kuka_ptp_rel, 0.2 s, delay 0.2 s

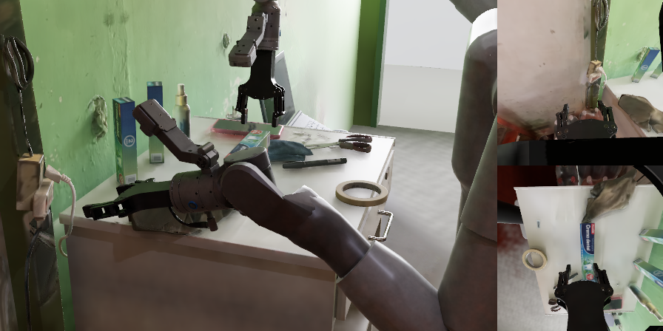R joints 123 38 -129 -81 45 27 72, 469 -195 155, -1 18 -98, 100 3 0, 56. L joints -11 10 0 -116 -11 54 -5, 570 226 146, 94 -13 -30, -14 -99 0, 72. Camera 76 1012 572, 30 -88 -38, -94 -33 0

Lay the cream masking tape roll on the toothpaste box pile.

R: PTP_REL {A1 2.28, A2 -0.30, A3 -2.09, A4 -0.78, A5 1.78, A6 -0.34, A7 -0.24}
R: GRIP(56.8)
L: GRIP(72.4)
